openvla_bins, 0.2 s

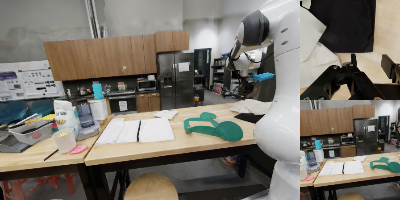R 702 -14 790, 15 95 29, -91 24 -33, 46. Camera 411, -9 -96 -25

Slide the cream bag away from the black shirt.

148 123 138 129 139 130 134
